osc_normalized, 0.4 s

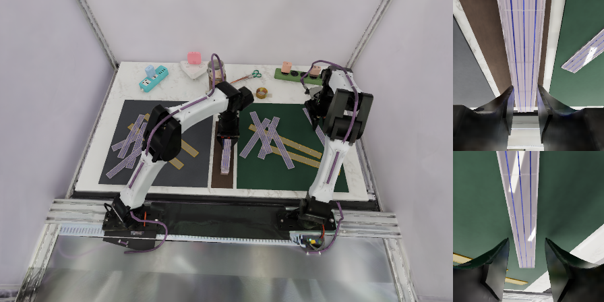R 397 -416 23, -1 1 -100, 27 -96 -1, 44. L 279 -28 57, -2 2 -100, -8 -100 -1, 27. Camera -199 -35 866, 49 1 -87, 1 -100 -1

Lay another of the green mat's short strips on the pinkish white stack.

[0.000, -0.004, -0.002, 0.000, 0.000, 0.000, -0.05, -0.006, 0.001, -0.009, -0.004, -0.003, 0.001, 0.51]
